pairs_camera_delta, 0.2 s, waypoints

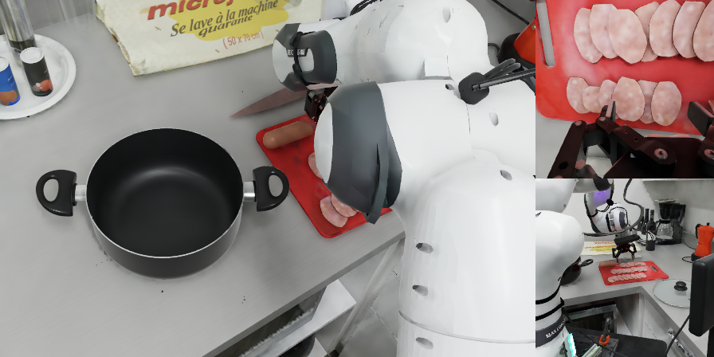R 140 -123 1117, 5 53 85, -88 43 -21, 87. Camera 857, 10 -57 -81

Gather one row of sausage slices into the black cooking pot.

position x=+0 y=+6 z=+14 rotation rx=+1.5 ry=+0.0 rz=+0.2 grip=+1
